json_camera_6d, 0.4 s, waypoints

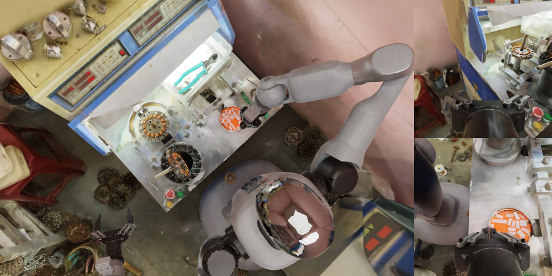R 141 -43 1338, -24 36 90, -68 -73 10, 4. L -325 257 1155, -16 -71 68, 98 -20 2, 101. Camera 1344, -1 -13 -99
{"right": {"position": [0.141, -0.043, 1.338], "rotation": [-0.695, 0.584, -0.419, -0.676, -0.729, 0.105], "gripper": 0.004}, "left": {"position": [-0.325, 0.257, 1.155], "rotation": [-0.125, -0.673, -0.729, 0.979, -0.205, 0.021], "gripper": 0.101}}

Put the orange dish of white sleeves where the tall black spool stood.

{"right": {"position": [0.134, -0.047, 1.287], "rotation": [-0.688, 0.589, -0.425, -0.680, -0.728, 0.092], "gripper": 0.000}, "left": {"position": [-0.325, 0.257, 1.155], "rotation": [-0.125, -0.673, -0.729, 0.979, -0.205, 0.021], "gripper": 0.101}}
